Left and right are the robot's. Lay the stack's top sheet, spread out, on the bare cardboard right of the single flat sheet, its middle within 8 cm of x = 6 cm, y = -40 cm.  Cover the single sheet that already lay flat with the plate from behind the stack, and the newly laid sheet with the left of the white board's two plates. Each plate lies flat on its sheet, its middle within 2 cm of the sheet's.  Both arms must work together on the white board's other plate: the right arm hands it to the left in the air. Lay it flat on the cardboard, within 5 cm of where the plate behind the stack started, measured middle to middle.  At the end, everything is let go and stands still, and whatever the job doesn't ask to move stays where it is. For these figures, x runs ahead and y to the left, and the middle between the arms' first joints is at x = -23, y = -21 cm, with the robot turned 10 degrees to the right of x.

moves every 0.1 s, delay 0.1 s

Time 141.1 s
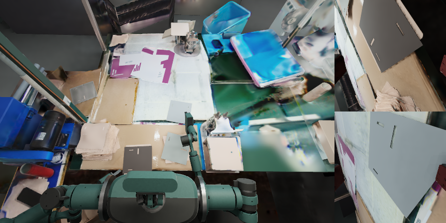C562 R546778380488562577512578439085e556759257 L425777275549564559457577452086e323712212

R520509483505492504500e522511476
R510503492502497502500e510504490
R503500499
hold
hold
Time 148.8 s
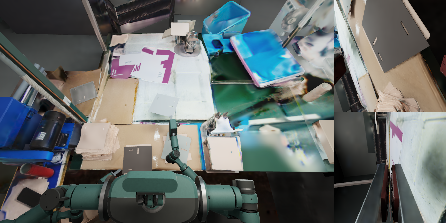C562 R513756373490520598501598480002e562762247 L428776280549559564461581456086e328719209

L528488548514494490500e535548489
L534480554515495488500e541554497
L538473554515496487500e544555506
L539469549514498488500e542550514
L533471540512499490500e535540517
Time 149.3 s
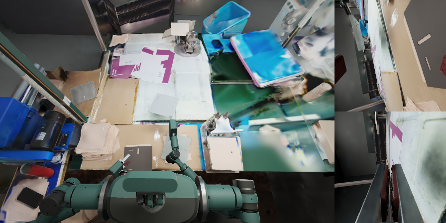C562 R513756373490520598501598480002e562762247 L446766305553531579481595476086e345740207

L520480525508499493500e522524513
L508491510503500498500e509509505
L502498502
hold
hold
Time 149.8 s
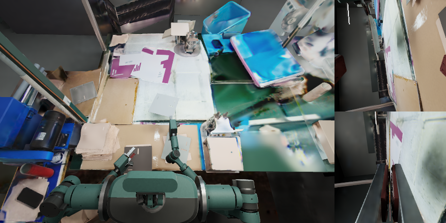C562 R513756373490520598501598480002e562762247 L451762311554523581486597482086e354750212

hold
L501502504500499500500e504503501
L506508515501497500500e515513507
L513515531501494499500e529525518
L519516548501492498500e542533531
L527513562501491498500e552536544
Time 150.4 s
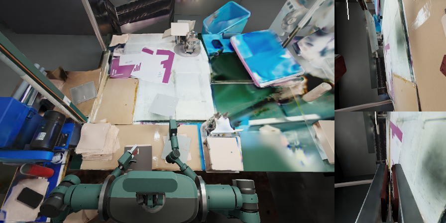C562 R513756373490520598501598480002e562762247 L457767323548522585489598481086e365757220

L534506572501491497500e560534557
L541495577501491496500e563526565
L545484576501493495500e564515569
L547474569501495495500e559504567
L543470557501496496500e551496559
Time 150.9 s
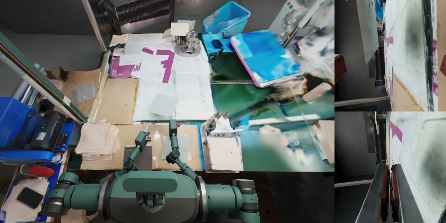C562 R513756373490520598501598480002e562762247 L478766360537519591498598480086e393769248

L535472542501498497500e539492545
L522481524e523493527
L508491509e509497511
L501498502
hold
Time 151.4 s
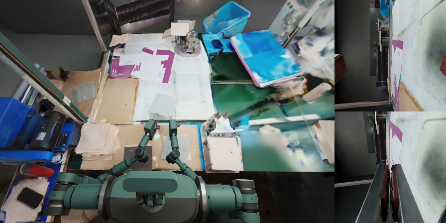C562 R513756373490520598501598480002e562762247 L487757372536517592502598481086e407767264

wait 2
L504501511e505498507
L512503530e514492522
L513501534e515490526
L506498518e508495514
L501498504
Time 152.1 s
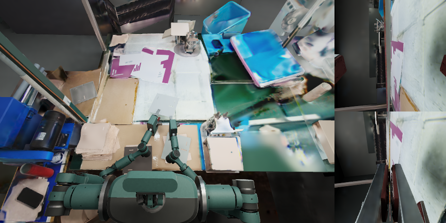C562 R513756373490520598501598480002e562762247 L491759382536517592501598481086e411765270

hold
hold
hold
L500500500500500499460
L500500500500500499460
L500500500500500500460
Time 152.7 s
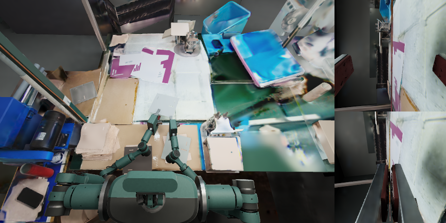C562 R513756373490520598501598480002e562762247 L491759382536517592502598481054e411764271

L500500500500500500460
L500500500500500500460
L500500500500500500476
L500500500500500500494
hold
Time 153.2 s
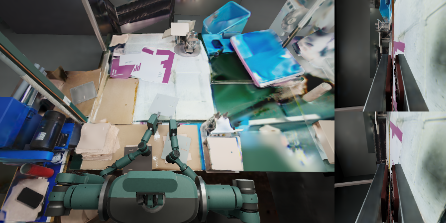C562 R513756373490520598501598480002e562762247 L491759382536517592501598481002e411764271

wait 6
R500500500500500500540
R500500500500500500540
R500500500500500499532
R500500500500500499513
hold
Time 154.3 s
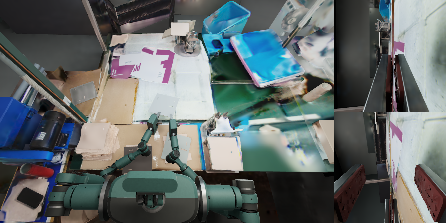C562 R513756373490520598501598480045e563762247 L491759382536517592501598481002e411764271

hold
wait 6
R504501497e504501497
R514503490499499500500e513504489
R526504481499497500500e524507478
R533503472499496500500e534507470
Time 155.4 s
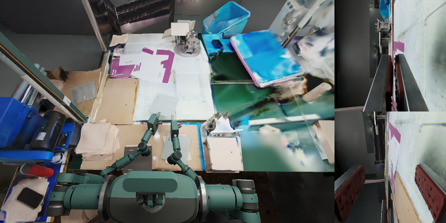C562 R519757369488521597502598479045e568763242 L491759382536517592501598481002e411764271

R535501466499496500500e539504466
R532497463499495500500e539501464
R526493464499494500500e537498466
R519492470500495500500e530496473
R511495481500497500500e519496483
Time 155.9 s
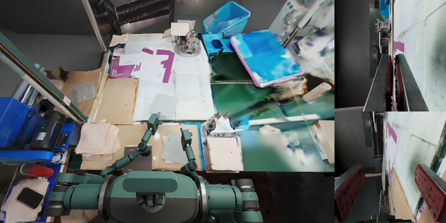C562 R534755352480522596504598479045e584764227 L491759382536517592501598481002e411764271

R504499492e508498493
hold
hold
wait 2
L478509509498494501499e496501499
L420531528494480503499e484503496
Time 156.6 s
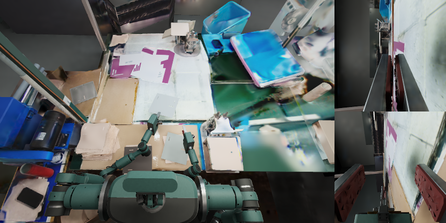C562 R535754350479522595505598479045e588763224 L488760383533518593502598480002e409765270

L354549538491464505499e471505494
L400532522495476504499e480503496
L393525511496475504499e479502495
L358525506496466505499e473502494
L381517499498472505499e477501495
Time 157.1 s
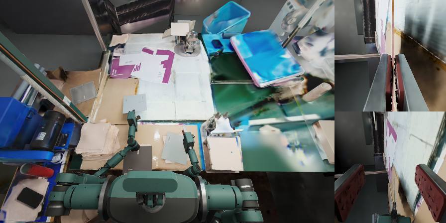C562 R535754350479522595505598479045e588763224 L419779395475530592509595471002e400766268

L455504497500489502499e491500498
L492500499
hold
hold
hold
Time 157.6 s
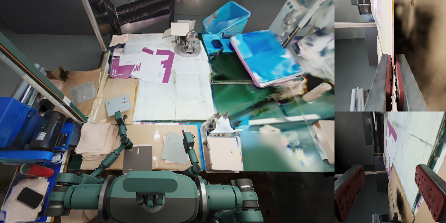C562 R535754350479522595505598479045e588763224 L409780394467529590510596472002e395766267

L500500500500500500540
L500500500500500500540
L500500500500500500540
L500500500500500500540
L500500500500500500537
